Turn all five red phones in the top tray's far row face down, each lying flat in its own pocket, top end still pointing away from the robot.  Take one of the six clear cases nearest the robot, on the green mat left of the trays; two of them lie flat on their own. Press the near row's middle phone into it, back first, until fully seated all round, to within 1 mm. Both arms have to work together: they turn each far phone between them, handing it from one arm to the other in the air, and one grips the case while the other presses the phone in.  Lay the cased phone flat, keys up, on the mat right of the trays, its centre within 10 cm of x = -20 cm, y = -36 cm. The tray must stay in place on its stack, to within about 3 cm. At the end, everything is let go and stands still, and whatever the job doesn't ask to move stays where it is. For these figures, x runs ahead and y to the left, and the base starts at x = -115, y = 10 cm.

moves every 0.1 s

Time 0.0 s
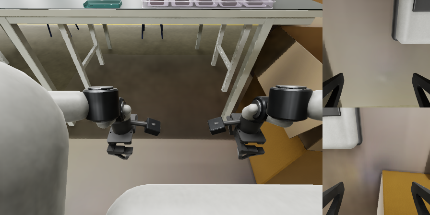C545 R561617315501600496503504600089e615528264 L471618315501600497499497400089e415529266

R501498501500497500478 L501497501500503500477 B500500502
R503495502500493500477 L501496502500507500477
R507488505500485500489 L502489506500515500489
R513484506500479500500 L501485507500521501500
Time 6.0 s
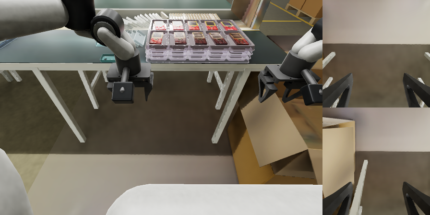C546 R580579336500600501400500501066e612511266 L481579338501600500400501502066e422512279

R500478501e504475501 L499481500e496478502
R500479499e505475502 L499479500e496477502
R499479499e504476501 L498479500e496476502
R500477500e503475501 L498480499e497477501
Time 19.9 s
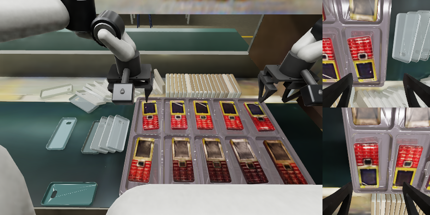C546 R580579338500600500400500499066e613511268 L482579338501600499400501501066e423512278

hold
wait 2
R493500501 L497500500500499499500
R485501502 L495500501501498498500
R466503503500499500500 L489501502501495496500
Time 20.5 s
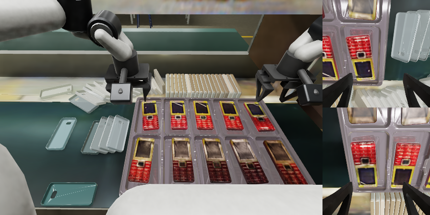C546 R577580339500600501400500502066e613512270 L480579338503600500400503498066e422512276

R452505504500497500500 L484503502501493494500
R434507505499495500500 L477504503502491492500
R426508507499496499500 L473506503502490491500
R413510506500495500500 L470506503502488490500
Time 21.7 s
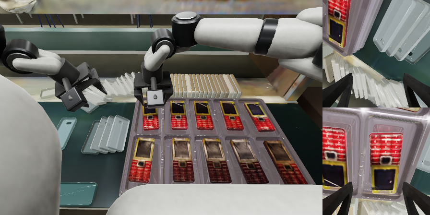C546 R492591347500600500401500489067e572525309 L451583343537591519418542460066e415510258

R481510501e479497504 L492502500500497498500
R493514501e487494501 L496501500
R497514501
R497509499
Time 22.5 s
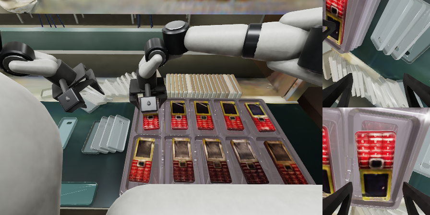C546 R490597348500600501401500489067e567526310 L449584343538591520419542459066e415510257

R499501499
hold
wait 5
R500503499
R501506498
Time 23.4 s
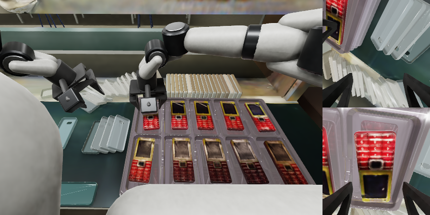C546 R490598348500600501401500489067e567527310 L449584343538591520419542459066e415510257

R502512498499499500500
R502514498
R501516498
R501515499
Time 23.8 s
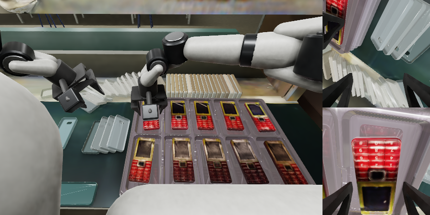C546 R490604347500600500401500489067e567530311 L449584343538591520419542459066e415510257

R500512500
R500510499
R500506500
R500504500
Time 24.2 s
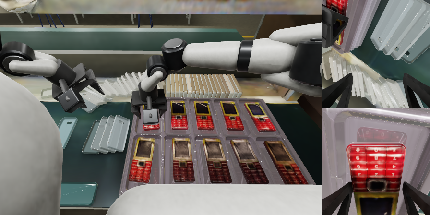C546 R490608347500600500401500488067e567532311 L449584343538591520419542459066e415510257

R500502501500500500478
R500502501500500500478
R500502500500500500488
R501502499500500500490
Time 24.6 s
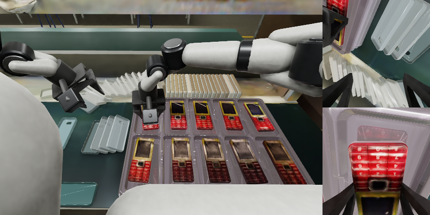C546 R490608347500600500401500488056e567531311 L449584343538591520419542459066e415510257

R501502499500500500490
R501502499500500500490
R501495500
R501489500 L501500500
R502476499500500504490 L506499500501502496500
R502465499500500507490 L511499500502503493500
R505464501500501513490 L518500501503506488500
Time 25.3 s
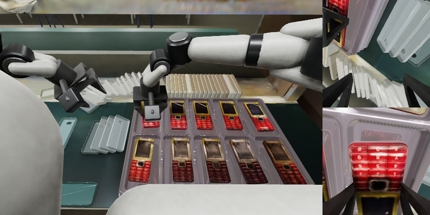C546 R490601346493600499401493489056e572529309 L452583343545587521422550462066e415511258

R506468500500502518490 L525499501503508483500
R510478496499502523490 L532499501504509478507
R511483496498502527490 L538500500505510475507
R514488495498502530490 L542500499506512473500
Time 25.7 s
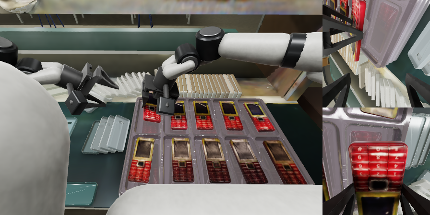C546 R492593344458591498410458491056e587529303 L465580344573565519439576477072e414518264

R515488494498503532490 L544500499506513471500
R515486493498503533490 L544500499505512471500
R515485493498503534490 L543501499505512472500
R514486492498502534490 L540500499505512474500
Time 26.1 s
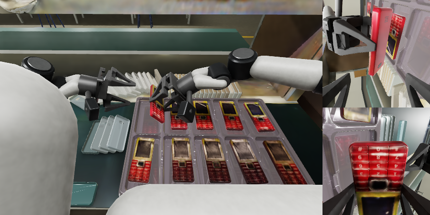C546 R496587341420560499440420496056e602538294 L481578346595530510471595494072e414534272

R514487492498502533490 L538500498504511475500e504583510
R513487492498502530490 L533506493501509479500
R512488492498502528490 L529512491500508484500
R509488493498501524490 L524504497501505490500
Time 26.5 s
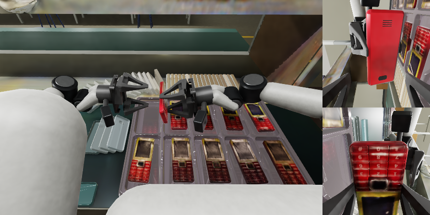C546 R501582339402521501479402500056e608550286 L492579344600503499497600499072e417560275

R508490493498501521490 L519499501502502494500
R506491496500500515490e502529488 L518498500e509520501
R504492497500500510490e501529488 L519499500e508520499
R502497496499500505490 L516499498
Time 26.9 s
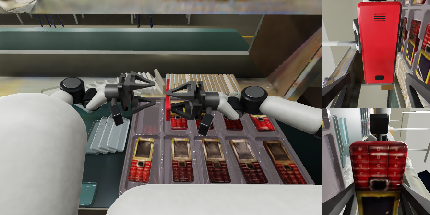C546 R504579338400501504499400501056e609559282 L497578345600500499500600501072e420567276

R500499496 L511500497
R500498499 L506499499
R500496499e499507498 L505499499e503508498
R500496499e499507498 L505499499e503508498
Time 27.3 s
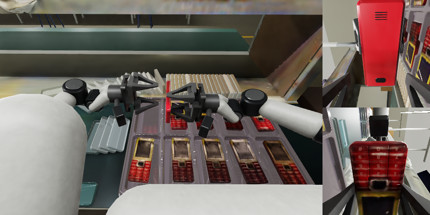C546 R504580338400500504500400501055e609562281 L499579345600500498500600501072e421569276

R499497498 L504499499
R499498499 L504499498
R499498499 L503499499
L502498500
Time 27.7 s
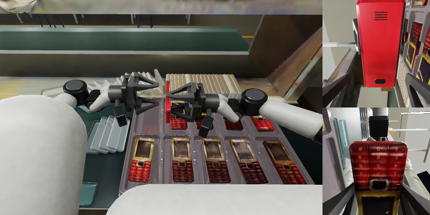C546 R503580337400500503500400501055e609562281 L499579345600500498500600501072e421570276

R500498500 L502499499
hold
hold
hold
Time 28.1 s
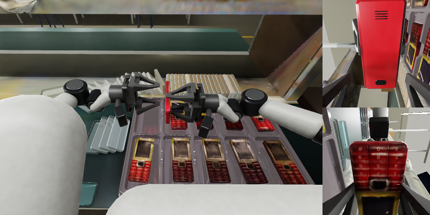C546 R503580337400500502500400501055e609563281 L500578344600500498500600501072e421570276

hold
R500498501
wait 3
L503500500
L507500500499499500500
Re498513495 L513499499
Re497518493 L517501498e505511498
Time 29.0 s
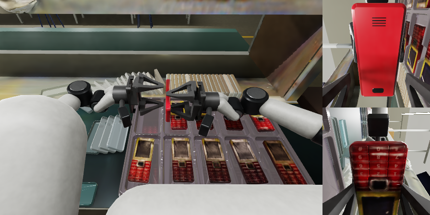C546 R504578338400501503499400500055e608564280 L503579343600500498500600500072e422570276

R499502498 L513501500499499501500e506512498
R500503497 L510500500
L505499501500499500473
R501500502e498510496 L502499501500499500473
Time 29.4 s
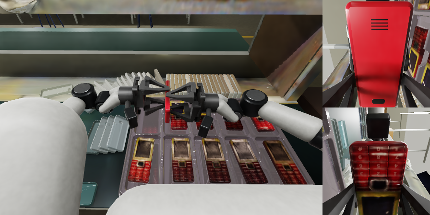C546 R503579337400500503500400501055e608567279 L507579343600501498499600499057e423573276

Re498510496 L500499502500499500485
L500499501500500500490
L499499501500500500490
L500498502500499500490
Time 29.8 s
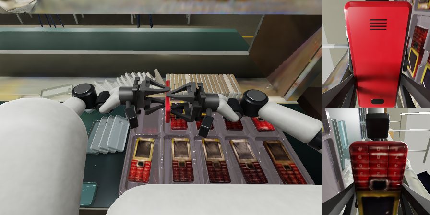C546 R503579337400500502500400501055e608568279 L507579343600501498499600499055e423574276

R500499500500500500514
R500500500500500500512
R500500499500500500509
hold
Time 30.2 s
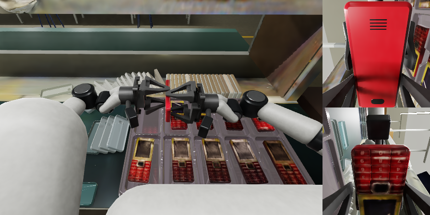C546 R503579337400500502500400501066e608569278 L507579343600501499499600499055e423574276

R501499501
hold
R503500501500500497500 L499500500
R506501502500500493500 L499500500500500501490
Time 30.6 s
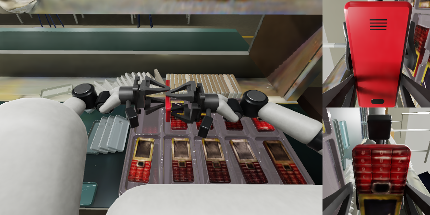C546 R504580337400502503498400501066e608567279 L507579344600501499499600499055e423572276

R511503504500500485500 L497502501501501508490
R515504504500499479500e512466504 L495505502501501515490
R521506506500499471500 L490503507501500523490
R524508506500500467500 L487503509502500528490
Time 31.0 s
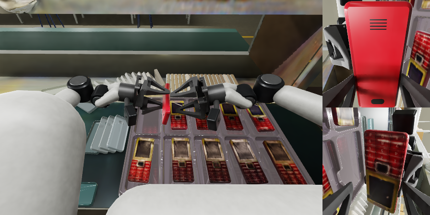C546 R510583340407536502464407502066e612554280 L505583344597524498476597498055e420563278

R528507508501500462500 L484505510503500534490
R531507510500500460500 L483506511503500538490
R532506512500501459500 L480505513503500541490
R532506514501501459500 L479503515503500542490
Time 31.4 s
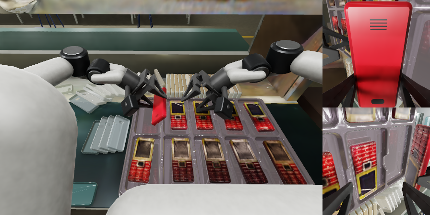C546 R523588342442582500418442502066e612536284 L499589346569572497428569499055e419543283

R526504511501500462500 L481503515503500541490
R524503510500501465500 L485501514503501538490
R520503508500501471500 L489500512503502533490
R517503508500501476500 L490500511503501530490
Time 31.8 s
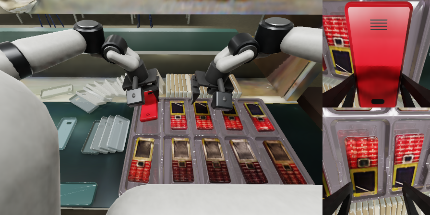C546 R534591346486599501401486502066e606528289 L491592350523597499403523501055e424531289

R511506505500501484500 L493501509502501524490
R506508503499501490500 L496501507501501518490
R503513501499501495500 L498505506501500510490
R502516502e495496503 L500509504501500504490e507495505
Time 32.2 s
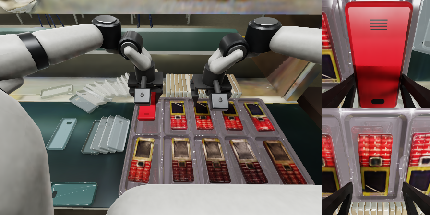C546 R536594346499600500400499502066e603528292 L490595351501600499400501502055e429528293

R500515500e496495502 L499513503e505497503
R500510502 L500512504
R498502503 L502506505
R499501502 L502504503
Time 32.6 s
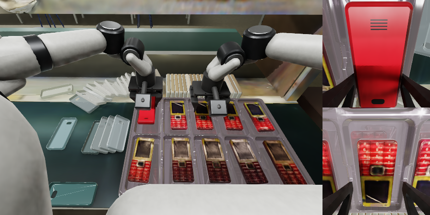C546 R536598346500600499400500502066e602527292 L489599352500600499400500502055e430528294

R499500502 L501502502
R499501502 L501501502
R499501502 L501500503
L501500503
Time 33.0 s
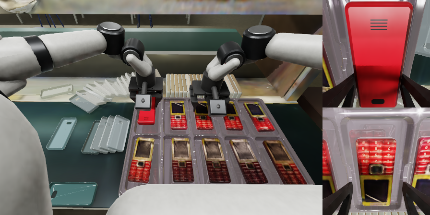C546 R536598346500600500400500502066e602527293 L489599352500600499400500502055e430528294

L500500502
hold
hold
hold
R501502500
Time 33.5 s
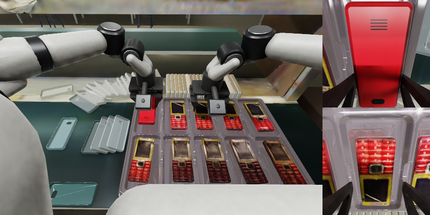C546 R536598346500600500400500503066e602527293 L489599352500600500400500502055e430529294

R501505500
R501510500 L500502500
R501515498 L500504498
R500518497 L500508497
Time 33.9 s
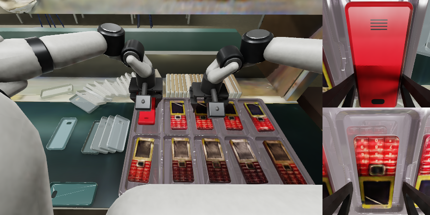C546 R536602347500600501400500503066e602529293 L489600352500600500400500502055e430529294

R500518497 L500512496
R500515497 L501514496
R500512497 L501514497
R500509498 L501511498
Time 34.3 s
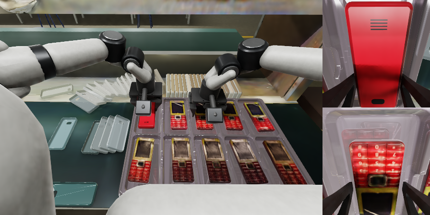C546 R537607347500600501400500503066e602532293 L489605352500600501400500501055e430532294

R500507498 L501508498
R500505497499499499479 L502503499500501500514
R500503497500499499479 L501501499500501500514
R500502497500500500489 L502501498499501500510
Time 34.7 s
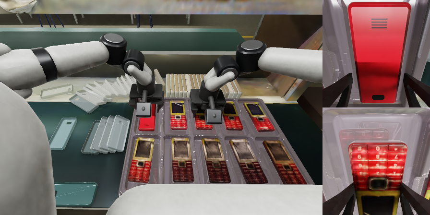C546 R536608347500600501400500503056e601532294 L489606352500600501400500502067e430532294

R501502498499500500490 L501501498
R500502498499500500490
R500502497
R501496497 L501494499
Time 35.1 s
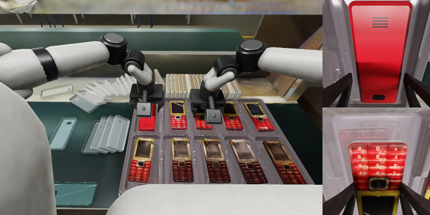C546 R536608347500600501400500503056e602532293 L489606352500600500400500502067e430532294

R501489497 L501487499
R500476497500499503490 L504476498500500495500
R500465499501499507490 L507465498501500490500
R500465498501499513490 L512465498501500482500
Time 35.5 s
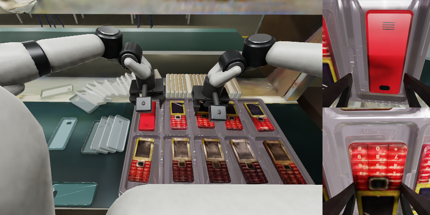C546 R536601345492600499400492502056e604529291 L492598351511599499401511501067e428530292

R499468500502500518490 L517469497500500476500
R500479495501500523490 L521480492499500469506
R499485493500500527490 L524489489498500465506
R501490491500500529490 L525493488498500462500
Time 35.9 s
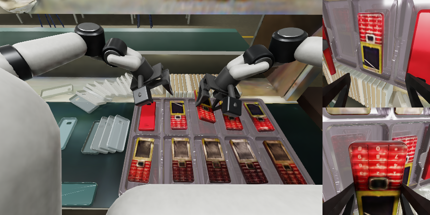C546 R534592344458591501409458502056e611528283 L503587350555583500417555502072e423534287

R501488492501500531490 L527492488498500460500
R500487490500500534490 L528490488498500460500
R500488490500500534490 L528492487497501461500
R500489489500500533490 L526492487498501464500
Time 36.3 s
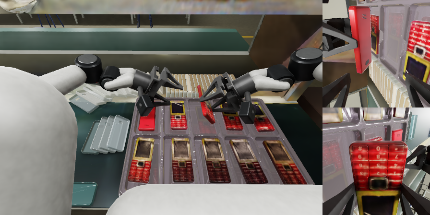C546 R534586341420560503440420502056e616535276 L514582347591541500459591501072e420551284

R499487488500499533490 L527491488498501466500
R499488489500499531490 L523491490499501472500
R499490490500499529490 L519492492499501477500
R499490491500499524490 L517494494500501486500
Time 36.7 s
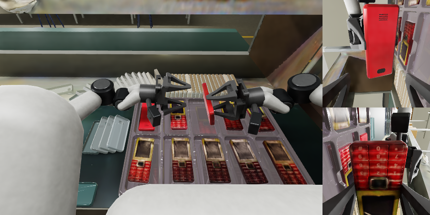C546 R534582337402521503479402501056e618546272 L522579344600505499495600500072e425568282

R498490493500499521490 L516496496500501492500
R497490495500499516490e497545489 L515496499500501496500
R497496494498499512490 L516497499
R497500494498498506490 L512499500
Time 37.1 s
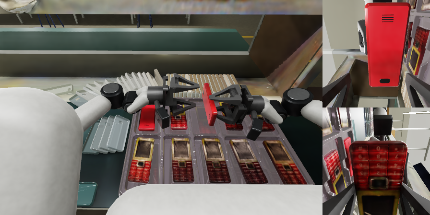C546 R533581335400502503498400502056e618559269 L528577342600498497502600500072e429573282

R499496499e497517495 L508500501e505508499
R501492502e498512496 L503501502e503507498
R499498499
R497499497
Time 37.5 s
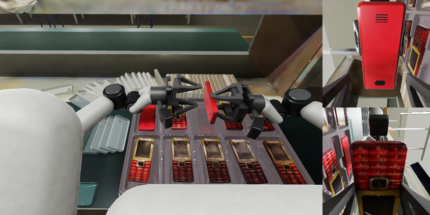C546 R534580336400500503500400501056e617563268 L529578343600499498501600500072e430575282

R498497498
R499497499
R500497500
hold
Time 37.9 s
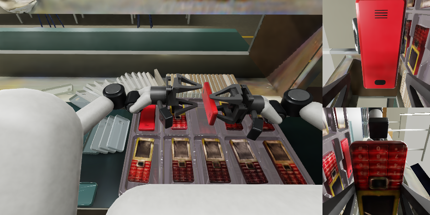C546 R534579335400500502500400501056e617563268 L529578343600500498500600500072e430575282

hold
hold
L504500498
L507500498
Re497512495 L513500496500499500500
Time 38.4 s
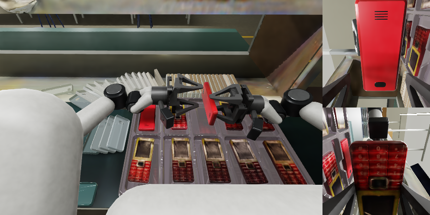C546 R534579336400500502500400501056e617564268 L531578343600500498500600500072e431576282

Re496516494 L517500495
R499501499 L516501494499499500500
R499502498 L511502497
Re497511496 L506501499500499500472
